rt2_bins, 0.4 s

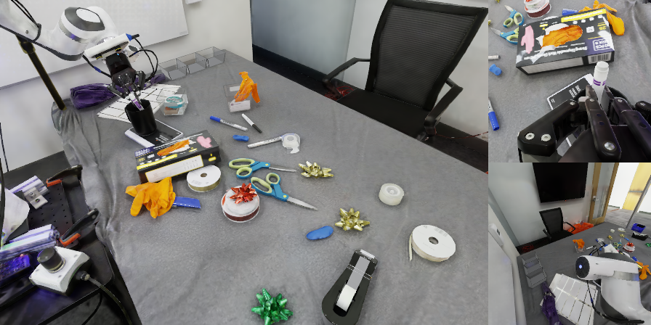R 446 181 145, -5 -78 -62, -94 25 -23, 13. Camera 283 -725 590, 39 64 -66, 82 -57 -7

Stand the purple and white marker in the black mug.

0 128 128 128 128 128 127 181
